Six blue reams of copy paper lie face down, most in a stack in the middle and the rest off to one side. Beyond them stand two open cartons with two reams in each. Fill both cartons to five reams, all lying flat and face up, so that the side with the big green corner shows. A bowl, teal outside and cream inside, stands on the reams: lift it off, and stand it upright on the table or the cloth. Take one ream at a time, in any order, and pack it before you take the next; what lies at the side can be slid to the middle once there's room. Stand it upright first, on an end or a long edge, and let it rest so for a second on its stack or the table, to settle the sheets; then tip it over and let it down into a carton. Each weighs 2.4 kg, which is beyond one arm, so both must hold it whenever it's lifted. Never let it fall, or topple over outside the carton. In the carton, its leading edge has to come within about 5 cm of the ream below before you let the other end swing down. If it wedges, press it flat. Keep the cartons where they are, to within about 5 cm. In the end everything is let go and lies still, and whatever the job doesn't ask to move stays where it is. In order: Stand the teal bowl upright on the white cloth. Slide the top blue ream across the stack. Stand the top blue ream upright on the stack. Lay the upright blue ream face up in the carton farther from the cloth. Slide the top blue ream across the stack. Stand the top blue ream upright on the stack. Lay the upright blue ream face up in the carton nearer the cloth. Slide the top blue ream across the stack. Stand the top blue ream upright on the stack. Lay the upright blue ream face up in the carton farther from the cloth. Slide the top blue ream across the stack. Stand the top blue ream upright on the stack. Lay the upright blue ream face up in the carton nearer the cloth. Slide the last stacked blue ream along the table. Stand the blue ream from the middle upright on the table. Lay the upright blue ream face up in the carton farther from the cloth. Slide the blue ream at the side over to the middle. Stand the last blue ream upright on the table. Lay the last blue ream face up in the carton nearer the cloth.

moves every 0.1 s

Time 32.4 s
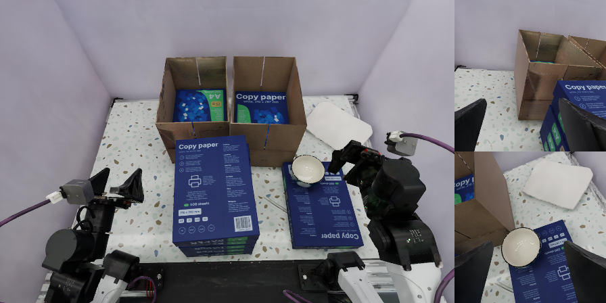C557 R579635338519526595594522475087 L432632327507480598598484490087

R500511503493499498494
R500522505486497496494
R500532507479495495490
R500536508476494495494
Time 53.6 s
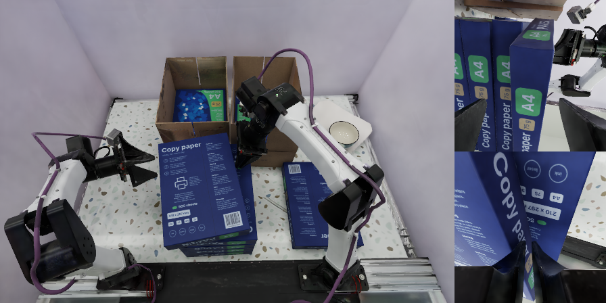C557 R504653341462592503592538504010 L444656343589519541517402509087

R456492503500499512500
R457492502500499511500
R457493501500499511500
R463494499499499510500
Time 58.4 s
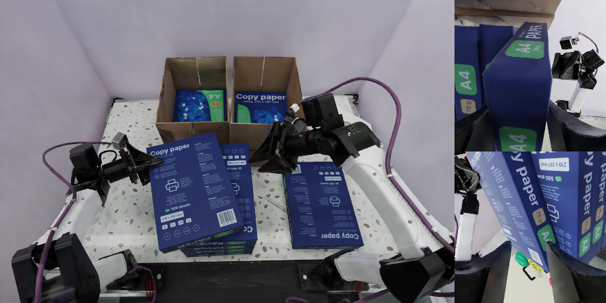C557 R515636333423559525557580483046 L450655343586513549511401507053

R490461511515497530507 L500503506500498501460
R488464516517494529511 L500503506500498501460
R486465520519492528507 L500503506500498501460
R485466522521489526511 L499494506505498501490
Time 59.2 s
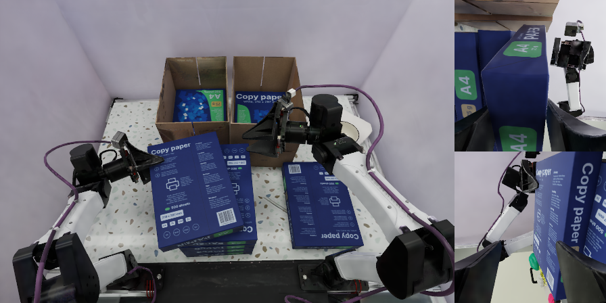C557 R509628346404515524518598511069 L451654344585511551511401503052

R484482510524480515507 L497450506524500501490
R480487503524478513511 L497443502528501502490
R477492498523476512506 L498438498531502503460
R475494493522475510510 L499435491535503504460
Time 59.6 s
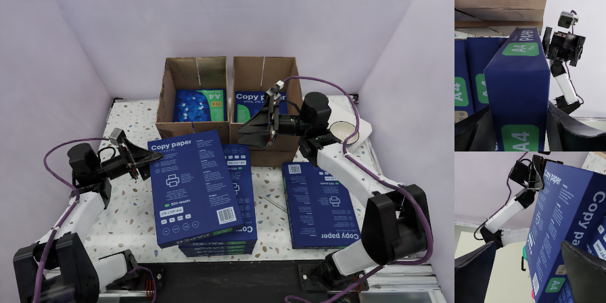C557 R504630351400500509503596527081 L451651346584507553508400499049

R473492489523475509506 L500431485537504504460
R480485488520481507505 L501431479538504504460
R488484490514488505500 L501432476536504505490
R495483491510493503500 L502437476534504505490
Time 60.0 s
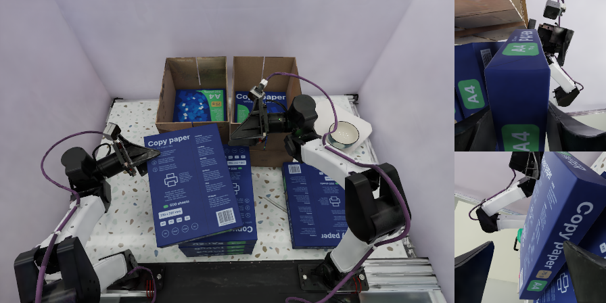C557 R499631349400494493492592539086 L451643345584498554508402484049

R497484493507496502500 L502445478529504505490
R497486495505497502500 L502450479526504505490
R496487496504497501500 L502455480523503505490
R496488496504497501500 L502457480523503505490
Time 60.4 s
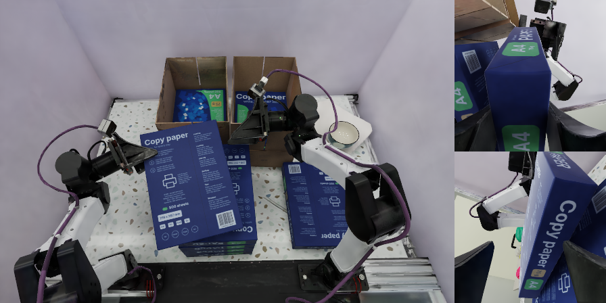C557 R499628348401493490489590543086 L451638342586494551508404475049

R497493497 L503457480523503505490
R499499499 L504457480523502505490
L504459481522502505490
R500502501 L503463483520501504490
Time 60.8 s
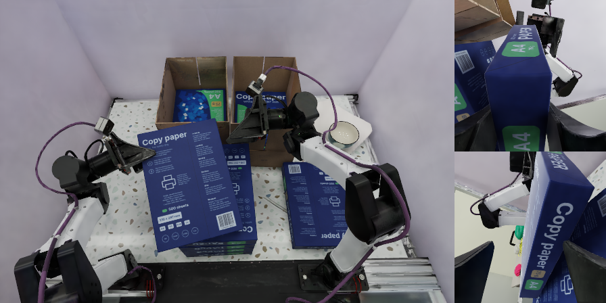C557 R499627347401493488488589545086 L451635341587492549509405470048

R500502501 L503465485519500504490
R500502501 L503467487518500504490
R500502501 L503469488517499504490
R500502501 L503469488517499504490
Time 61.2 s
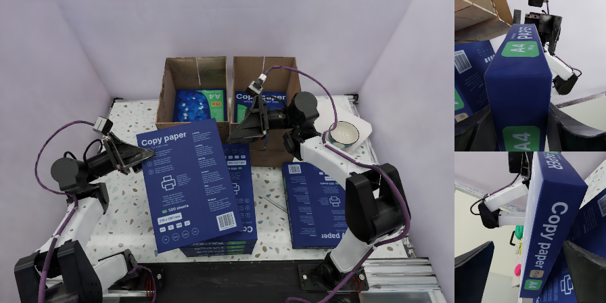C557 R499627347401493488488589545086 L451634340587492549509406468048

R500502501 L503469489516499504490
R500502501 L503471490516499503490
R500502501 L502476493513500503490
R500502501 L500481499510499502490
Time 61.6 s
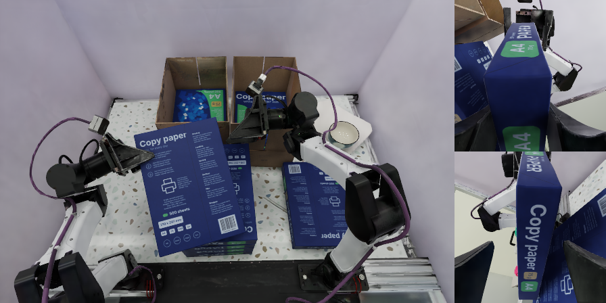C557 R499627347401493488488589545086 L452629336588490547511409459048

R500502501 L499487503507499501490
R500502501 L498492505505498500490
L498495506503497499490
R500502501 L497498507501497499490
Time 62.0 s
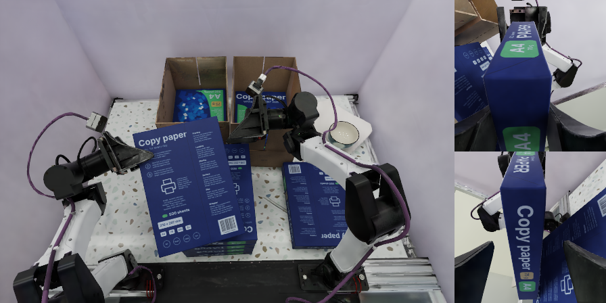C557 R499627347401493488488589545086 L452627335588489545512411455048

L497499507501497499490
L497499507500497499490
L497500507500497499490
L498501507500497499490
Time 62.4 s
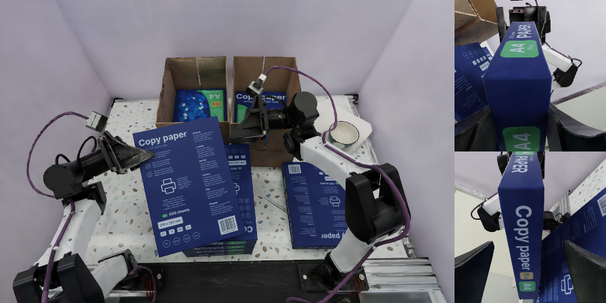C557 R499627347401493488488589544086 L452626335589489545512412455048

L498501506
L498500506
L498499505
L499498504
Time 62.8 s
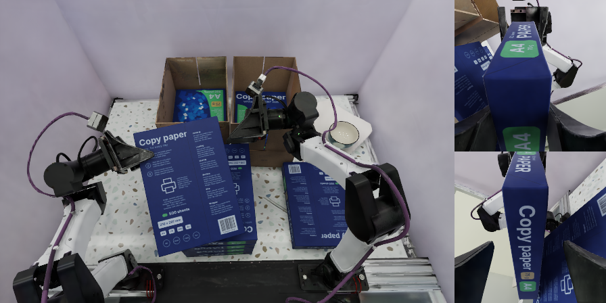C557 R498627347401493488488589544086 L452627336589490545512411456048

L499498503
L499497503502498499490
L499497503502498499490
L499497503502498499490
L499497502502498499490
L499496502502498499490
L499496502502498499490
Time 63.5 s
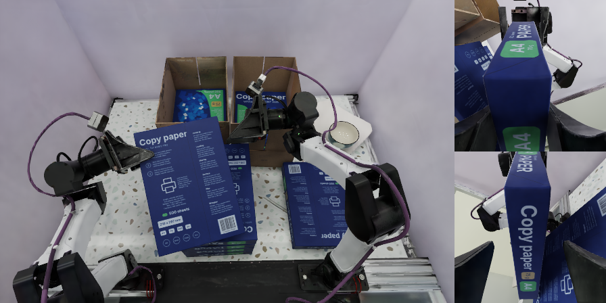C557 R498627347401493488488589544086 L452628336589490545512411457048

L499497502502498499490
L499497502502498499490
L499497502
L499498503
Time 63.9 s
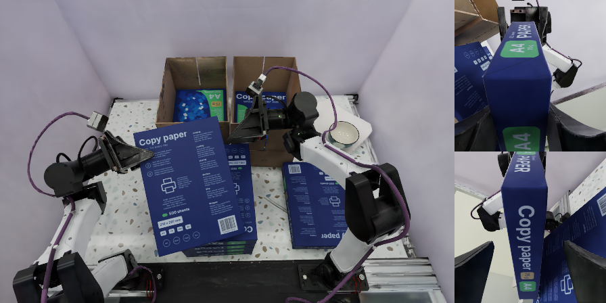C557 R498627347401493488488589544086 L452627336589490545512411456048

L499498503
L499499503
L499499503
L499499503
R491499499499501500500 L499499503
R482499497 L499499503
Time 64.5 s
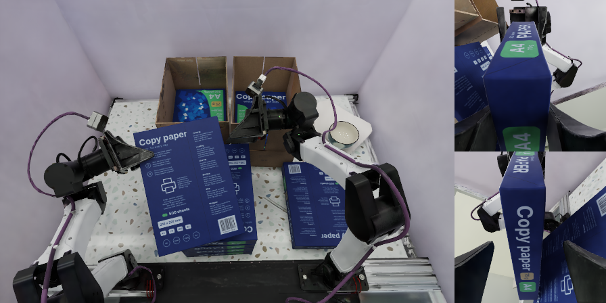C557 R498627348401493489489590543086 L452627336589490545512411456048

R473499496 L499499503
R468498494501501500500 L499499503
R469497496503502500500 L499499503
R472494499504503500500 L499499503
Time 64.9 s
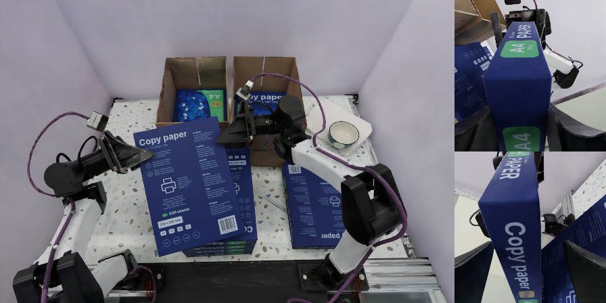C557 R489630344401494489490592539086 L452627336589490545512411456048

R481492502505503501474 L499498503
R489489503506502501474 L499498503
R495488503506501502481 L499499503
R497493503505501501500 L500497502
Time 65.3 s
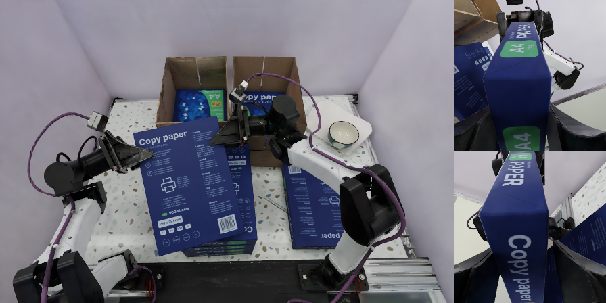C557 R486629344401494490491591540061 L452627336588490545512411457048

R497493503504501501500 L500497501
R497493503504501501500 L500497501
R497494503503501501500 L500497502
R498494502503501501460 L500497502
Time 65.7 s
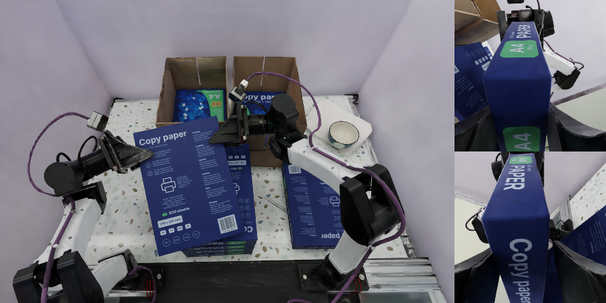C557 R486628345401494491491590542057 L452628336588490546512411457048

R499495500502500501460 L500497501
R499499500501500500460 L500497501
R500502501500501500460 L500497501
R500502501500501500460 L500497501
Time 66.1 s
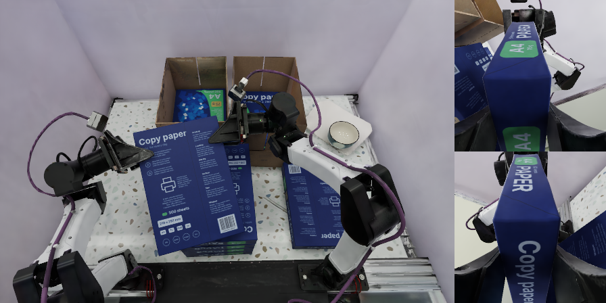C557 R486627345401493491490590543049 L452628336588490546512411456048

R500502501500500500460 L500497501
L499497501
L499497501
R501490500504500500490 L500493502501500499490
R502479500508499501490 L501490502501503498490
R505469498512497501490 L505483502502503499490
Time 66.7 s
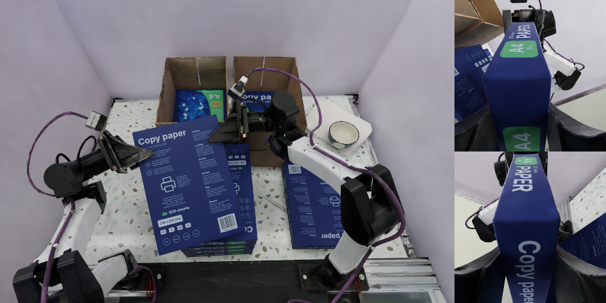C557 R485625345401494490490588546049 L452626336588488546512412454048

R508461496515495500490 L507478502503504499490
R514456492517494500490 L512475500503506501490
R519454488519494500490 L517474498502508502490
R524456485518495499490 L521478495499511504490
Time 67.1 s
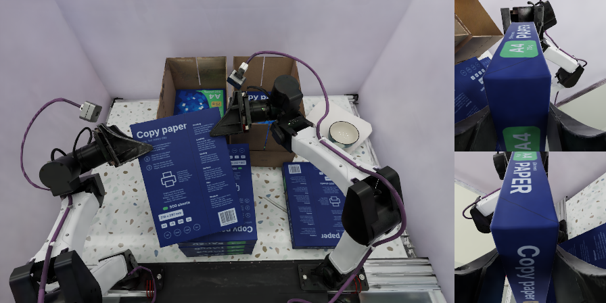C557 R487618345401496484487581557049 L454618337589485542515421441048

R527457481518496498490 L524481493496514505490
R529457478519497499490 L527483488495516507490
R530458476518499500490 L529486485494518508490
R531461474517501501490 L529491481493520510490
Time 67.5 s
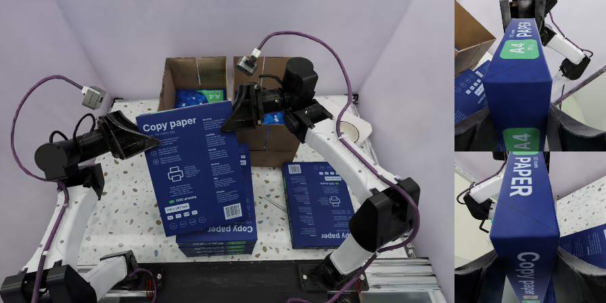C557 R494610342402499481485567573048 L460610336593486533516434426048

R531462473517502502490 L529493478492522511490
R529463475518504503490 L527496475493523512490
R527464476519504503490 L524499472494523512490
R524464477519505503490 L521500471495523512490
